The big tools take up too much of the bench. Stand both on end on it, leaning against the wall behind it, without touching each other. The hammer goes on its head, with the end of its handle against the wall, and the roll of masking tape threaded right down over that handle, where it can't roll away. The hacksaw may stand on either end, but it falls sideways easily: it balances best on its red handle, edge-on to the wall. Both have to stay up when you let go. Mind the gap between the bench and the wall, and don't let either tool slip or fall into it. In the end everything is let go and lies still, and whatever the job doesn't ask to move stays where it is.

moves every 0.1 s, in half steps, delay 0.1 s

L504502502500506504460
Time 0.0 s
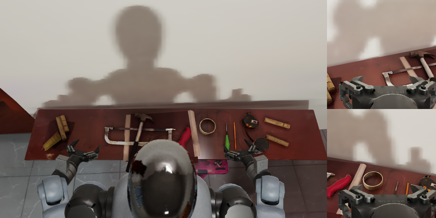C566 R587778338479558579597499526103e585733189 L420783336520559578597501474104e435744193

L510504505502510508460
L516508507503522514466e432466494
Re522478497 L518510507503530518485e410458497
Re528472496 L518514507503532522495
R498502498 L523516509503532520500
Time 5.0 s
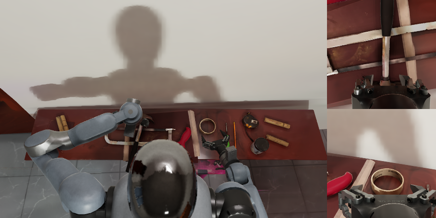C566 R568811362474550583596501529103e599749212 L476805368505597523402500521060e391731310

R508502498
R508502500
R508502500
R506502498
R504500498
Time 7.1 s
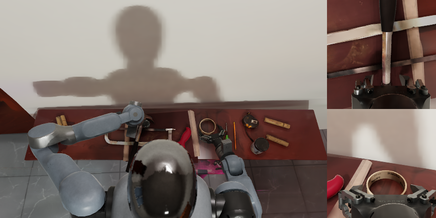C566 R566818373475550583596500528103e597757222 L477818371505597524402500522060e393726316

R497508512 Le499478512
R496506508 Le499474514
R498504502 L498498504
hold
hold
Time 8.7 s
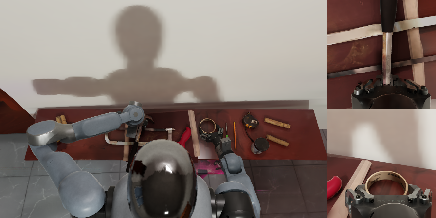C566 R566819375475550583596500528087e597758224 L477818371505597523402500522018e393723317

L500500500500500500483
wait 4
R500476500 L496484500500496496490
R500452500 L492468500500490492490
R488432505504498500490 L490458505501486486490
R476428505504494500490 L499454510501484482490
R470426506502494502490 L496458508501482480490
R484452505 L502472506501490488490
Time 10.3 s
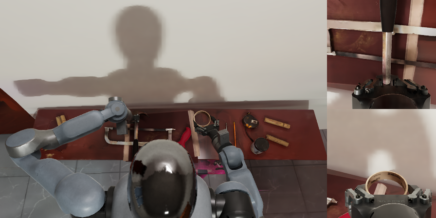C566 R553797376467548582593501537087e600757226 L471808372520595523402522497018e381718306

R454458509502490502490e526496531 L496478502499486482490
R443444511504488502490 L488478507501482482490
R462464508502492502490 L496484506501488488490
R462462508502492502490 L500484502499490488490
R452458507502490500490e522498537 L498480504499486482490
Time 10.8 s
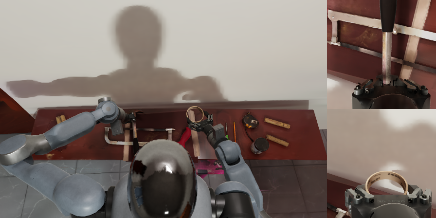C566 R543788378461547579590502544087e603758232 L468805372528592525407533484018e376716299

R441444511504488502490e527498547 L486480509501482482490
R464464508504492502490 L494484506501488488490
R464464508504492502490 L498484504501490488490
R452458507502490502490 L498482504501486482490
R441442511504488502490e521496559 L488482505499482482490
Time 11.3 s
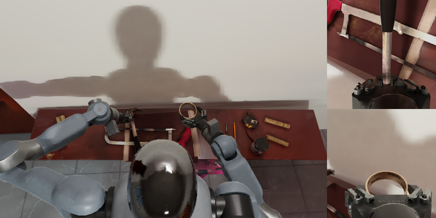C566 R532779380454545576586502551087e607758241 L465803372537589529415544472018e373714292

R460462506502492502490e533484548 L494486504499488488490
R464464506502492500490 L496486506501490488490
R452458507502490502490 L494484506501486484490
R443444511504488504490e512496563 L486484507501482482490
R462464508502492502490e525482551 L496486506501488488490
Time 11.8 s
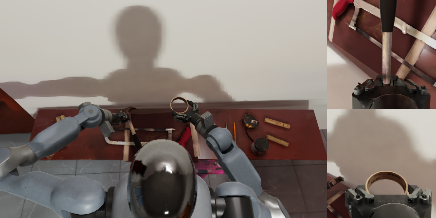C566 R520768381447543573582503558087e610758253 L461801373543584533426554460018e369711286

R466464508504492500490 L496486506501488488490
R452458507504490502490 L496482506501486482490
R442446509504488502490e523474581 L488482507499482482490
R464464508502494500490e532464564 L492488506499488488490
R467462510504494500490 L494486508501490488490
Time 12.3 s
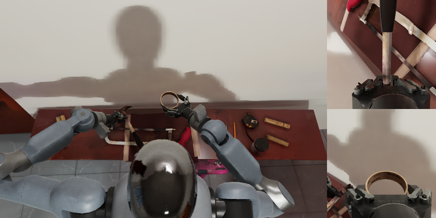C566 R509759383441542569577503564087e614754268 L458800373548579538439561450018e367708280

R450458507502490502490 L492484508501486484490
R445448511504488504490e511466580 L484484509501482482490
R469466510504492500490e517464557 L490488507501488488490
R469468510502494500490 L492488506501488488490
R452460509502490502490 L492484508501484482490
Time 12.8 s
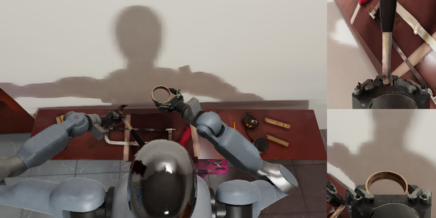C566 R498750385435540565572502570087e616747283 L455798373552574543453567442018e366705275

R442450509504488502490e492468575 L486486509501482482490
R466470508502494500490e507460556 L492490506501490490490
R465468510502494502490 L494490504499490488490
R452464509502490502490 L490486507499484482490
R440452509502488502490e478472567 L484488507501482482490
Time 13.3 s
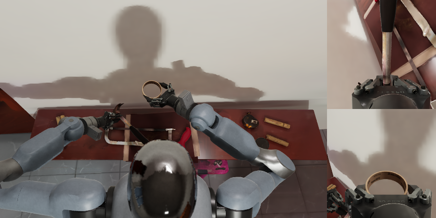C566 R486741386430538560566502575087e614742297 L451797374555567549470571436018e365703272

R464472506502494500490e497462550 L490490505501490490490
R462470508504494502490 L494488504499490488490
R448470505502490502490 L492484506499484482490
R436458508502490502490e467472560 L486486507501482482490
R462474506e489460545 L492492504501490490490
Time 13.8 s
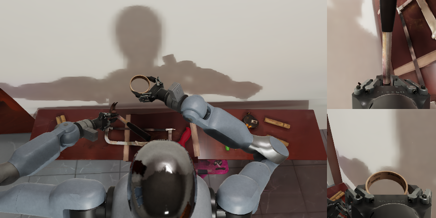C566 R473732387424536555559502581087e608737310 L447795375556561556489573432018e364700269

R462474508502494502490 L492490504501488488490
R446474505502490502490 L490486507501482482490
R434466504502490502490 L486488505499482482490
R436470506502490500490e465458554 L486488505499482480490
R434472504502490502490e469448554 L484484507501480478490
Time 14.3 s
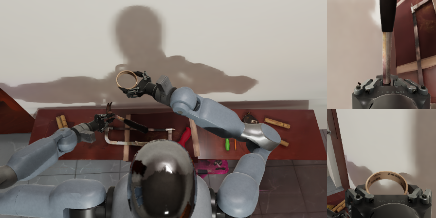C566 R460725387420534549553502585087e601732321 L443795375554555564508572431018e364698267

R448476507504494502490 L486488507501482482490
R442484499502494502490 L486488505501482480490
R434484500500492502490e458464540 L482484507501478476490
R452486501500494500490e476452533 L486490505499484484490
R456492505502496500490 L486490507499482482490
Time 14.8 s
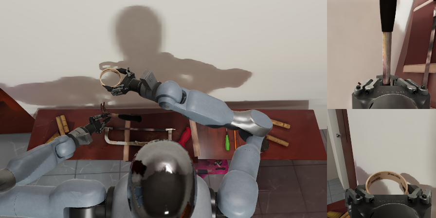C566 R444721387416533543546502589087e592723331 L438794376550547573533567434018e364697265

R442494499502494502490 L482486509501476474490
R431498492502492502490e456468531 L478488507500472470490
R440496497e462458530 L478492505498472472490
R446498499502496500490 L480492507500472472490
R446498497500494500490 L484490507500474470490
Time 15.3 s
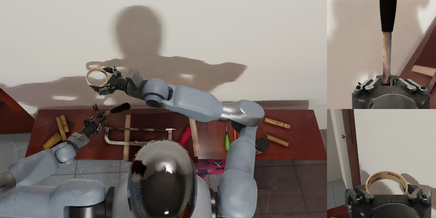C566 R430720385414532540542500591087e583715338 L430793377540539583562555444018e364698265

R452500501500496500490 L486492505498474470490
R454498499502496502490e469462518 L480492507500472472490
R458498498e475454517 L486494507500474472490e502524496
R462498500502496500490 L488498505500474470490e504528496
R464502500 L484500507500472470490
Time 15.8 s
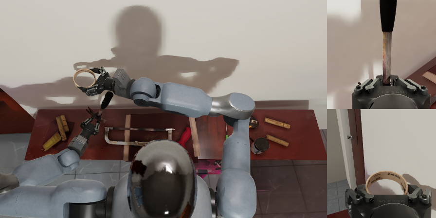C566 R418720384412531536538500593087e574709342 L423795378526533591586536462018e364701265

R468504500 L484504507500472472490
R470506500500498500490e476480507 L487504511500474472490
R472508500e478476507 L486508509500474472490
R478510503 L486510509500472472490
R478512499 L488512509500472472490
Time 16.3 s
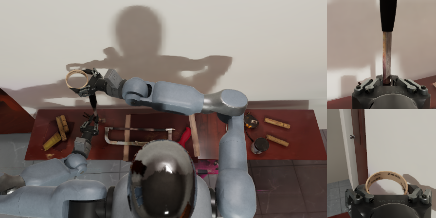C566 R410722383411531534536500593087e567706344 L418799378509531595598512486018e365709266

R482514501 L493508510502474472490
R484514503 L495506510503476474490
R490510503 L498500508501484482490e508530492
R492508500e494490502 L502492508504494492490e505520488
R492508500e494490502 L506488508
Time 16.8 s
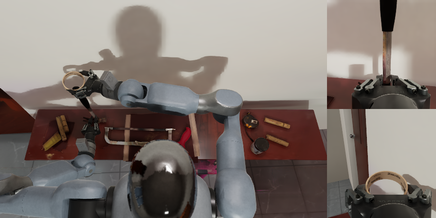C566 R406725383411531534536500593087e563707345 L415804379496533594600493507018e367716266

R490506501 L508488508
R490504501 L506486508
R490508501 L504486508
R492508502 L504490506
R496504502 L504494504
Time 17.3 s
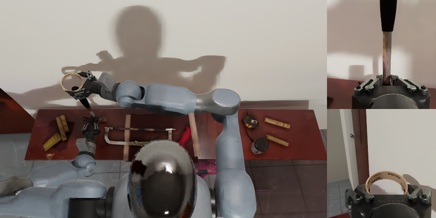C566 R404727383411531534536500593087e561706345 L415803379496531595599492507018e367717266

L504496502e502506492
L504496502
hold
hold
hold
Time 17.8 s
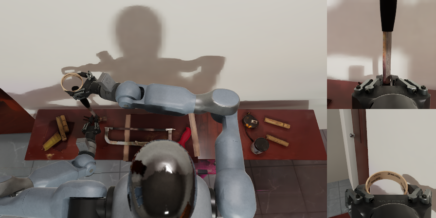C566 R404727383411531534536500593087e561706345 L416802380496531595599492506018e367718265

hold
R502518498 L498502500
R504538498
R506564496
R508574498
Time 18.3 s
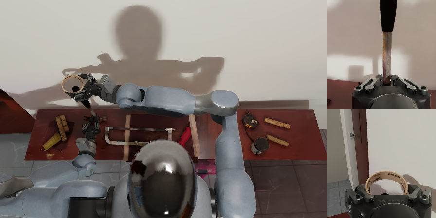C566 R404731383411530534536500593087e561709344 L416802380497531595599492506018e368718265

R508556498
R508554498e505540488
R506560500e505548486 Le503510488
R508570498 Le503510486
R508568506 L500502502496498500490
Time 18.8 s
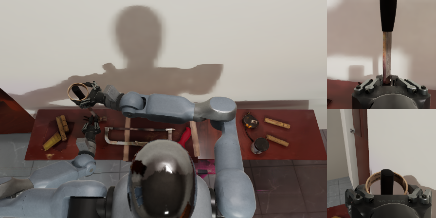C566 R405747382411530534536500593087e562718342 L415803380496531595599492506018e368718264

R509570510 L500502504494498500490
R509564510 L502496506496500498490
R507562512e497540484 L500498508490502499490
R503566518e493544480 L499500512486500499490
R505556516 L501494512492500500490
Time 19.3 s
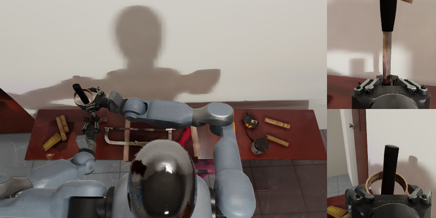C566 R406762384411530534536499593087e562725339 L415805380496538592599492508018e367717264

R505550516 L505496512490500499490
R503546512 L500502508486500499490
R505548510 L501494512492502498490
R505540510 L503496512492502498490
R502530508e493524488 L500502508490500501490
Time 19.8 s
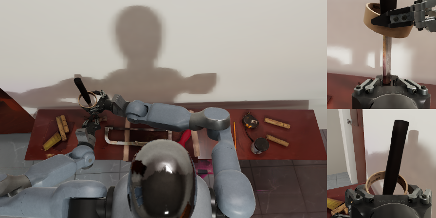C566 R407774387411530534536500593087e560731336 L415806382496548588599492508018e367715265

R502528506e495524486 L500498508494500500490
R502522506 L500498508496500498490
R500512506 L502500504
R500510504 L500498506498500500490
R500512502 L498500504
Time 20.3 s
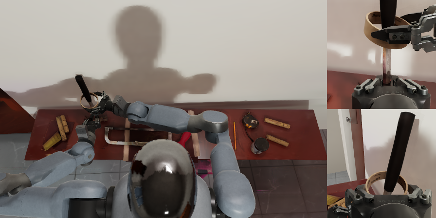C566 R408779389411531535536500593087e559734334 L415807383497552585599492509018e367715266

R500514500 L498502504
R500514500 L500504504498500500490
R500514498 L500504504
R500510500
R500504498
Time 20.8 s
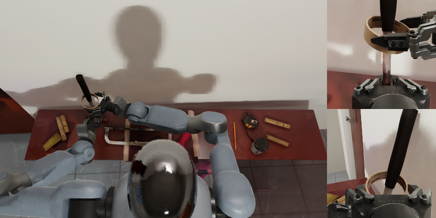C566 R408782389411531535536500593087e558735334 L415807384496553585599493509018e367715266

hold
hold
hold
hold
hold
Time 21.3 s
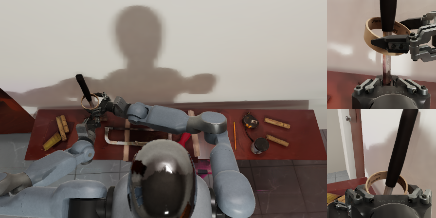C566 R408782389411531535536500593087e558736334 L415807384496553585599493509018e367716266

hold
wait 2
L500502498498500498533
L500502498498500498533
L500502498500500500528
L500504496498500500510
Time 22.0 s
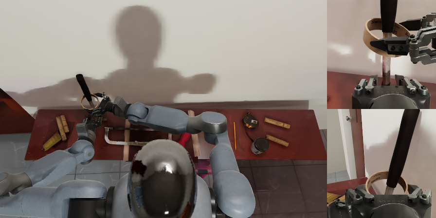C566 R407782389411531534536500593087e558736334 L415807384497553585599492509044e367716266

L498504496
hold
hold
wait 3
L501494490
L501490478
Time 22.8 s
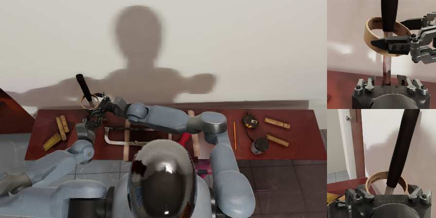C566 R407782389411531534536500593087e558736334 L415807384497554584599492509049e367714265

L502484464
L503480454
R502510500 L503478454
R502518498 L503480456
R504532494 L498484458
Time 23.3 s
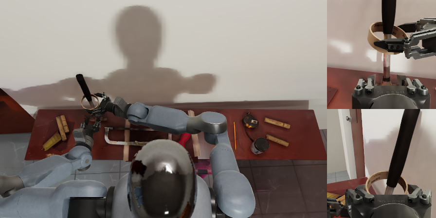C566 R408783389411531534536500593087e558736333 L415802375497554584599492509049e365706263

R504540492 L496486460
R503542490e495530480 L492488464
R504538492e495530480 L492488466
R502534496 L490488471
R502530496 L488490473
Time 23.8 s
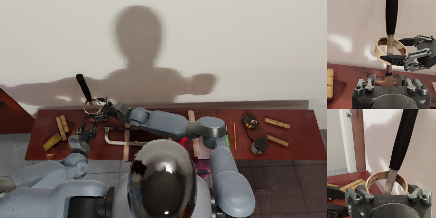C566 R409792387411531534536500593087e557741330 L413798366497554584599492509049e363696262

R502530496 L489492475
R502530494 L489492475
R502526494 L489492477
R502524494 L489494479
R502524496e495520484 L491496480
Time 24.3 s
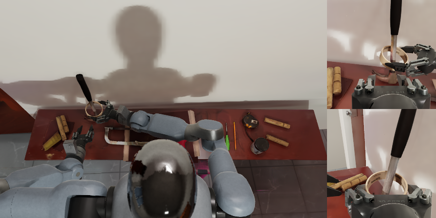C566 R410799386411531535536500593087e556744328 L410795360497554584599492509049e363687261

R500522496e495520484 L491496482
R500514498 L495496490
R500510498 L495498490
R500508500 L495496490
R500512498 L493498488
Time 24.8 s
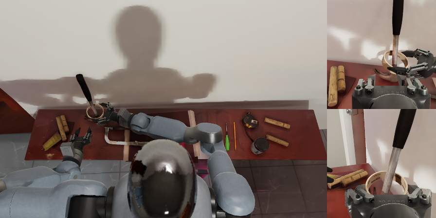C566 R410803385411531534536500593087e555747326 L408794357497554584599492509049e364683261

R500512498 L495498490
R500512496 L493498488
R500510496 L495498490
R498506498 L498500494
hold
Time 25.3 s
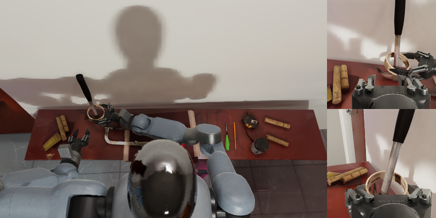C566 R410806384411531535536500593087e555748325 L407793355497554584599492509049e364680261

hold
hold
hold
R500500498500498502517
R500500498500498500517
R502502502500500500513
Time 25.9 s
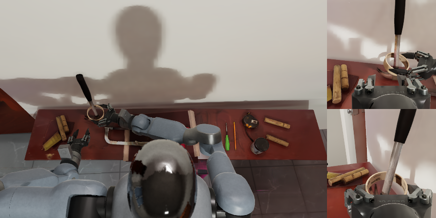C566 R410805384411530534535500594094e554748325 L407793355497554584599492509049e364680261

hold
hold
hold
hold
hold
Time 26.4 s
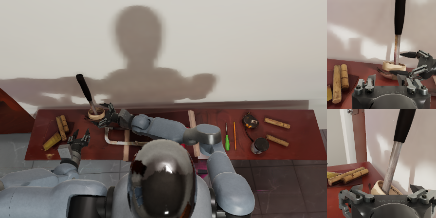C566 R410806384411530534536500593103e556748325 L407793355497554584599492509049e364680261

hold
R516494493
R531488486
R551484479
R557476473
R547478477
R545476477502500500500e559504483
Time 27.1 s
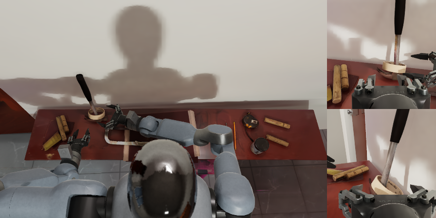C566 R421803381411530534536500593103e568747324 L407793355497554584599492509049e364680261

R555476477500502500500e567506476
R559478479
R559478481500504500500
R561478484500508500500
R567480484498508500500
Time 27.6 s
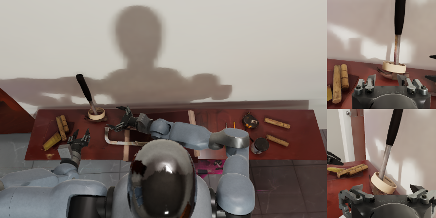C566 R436798377412531537539499592103e583746320 L407793355497554584599492509049e364680261

R541484486
R541484490500504502500e540504470 L508502500500504502500
R555482489500508500500e552504461 L516502499498506504500
R571486486498510498500 L520504497496508504500
R541484488 L516500499498506502500
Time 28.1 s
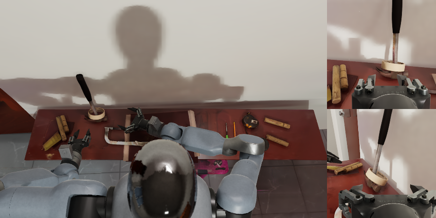C566 R451795375415532543545500589103e597745313 L408794354498555584600494506049e364680262

R541484488500504502500 L520502501496512504500
R557482489500506502500 L528504498494518506500
R571482488500508500500 L532502500494520508500
R542484492e534494468 L520502501496514506500
R541484490498506500500e532496464 L524500501496514506500
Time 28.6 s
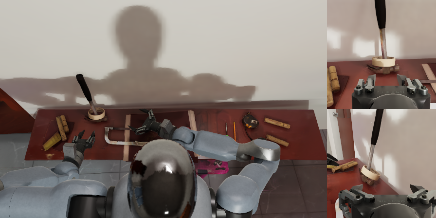C566 R465792373418531547549500587103e609741305 L414795354506559581600499494049e364679262

R557484487498508500500 L532504498494518508500
R571484488500510500500 L540502500494522508500
R541486490 L524500503496514504500
R541486488498504500500 L526500503496514504500
R555482489498508500500 L536504498494518508500
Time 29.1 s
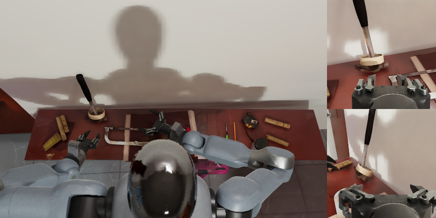C566 R478789370421532552554500584103e618737297 L421797353514563576598504479049e364679261

R571482488500510500500e545474447 L546502499494522508500
R539486488e526488462 L532500500496514504500
R541488488498506500500 L530500502496512504500
R555482487500508500500 L542506498494518508500
R569484484500510500500 L552502499494522508500
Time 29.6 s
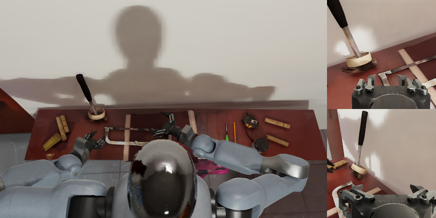C566 R492786368424533557560500580103e626731288 L429798351520569569593509464049e364681261

R537490488 L532500502496514504500
R539488488498506500500 L530498504498514504500
R555484487500508500500 L540504498494518508500
R571486484500510500500e531458446 L550504499492520508500
R567484482498510500500e527458446 L554502501494522506500
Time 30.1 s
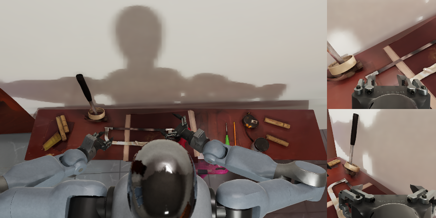C566 R507783365429533562566500575103e634722279 L439800350526575561585512449049e363687261

R567484480498510500500 L554504501494524506500
R565484480500510500500 L550504499494522508500
R565488480498510500500 L548502501494520508500
R567488478498512500500 L552502501494522508500
R565488480500512498500 L552502501494522508500
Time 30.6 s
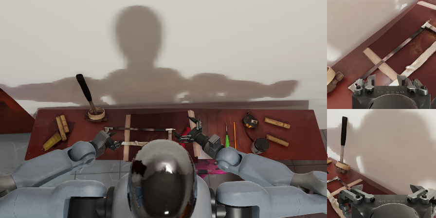C566 R524779361435533568572500569103e640709267 L452802348532581550572514432049e364699263

R563490476498510498500 L550504501494522508500
R565488476498510500500 L550504501494522508500
R565490478498510500500 L546506503494520508500
R565492476498512500500 L546504505494522508500
R565490476498512498500 L545504507495524510500e519446627
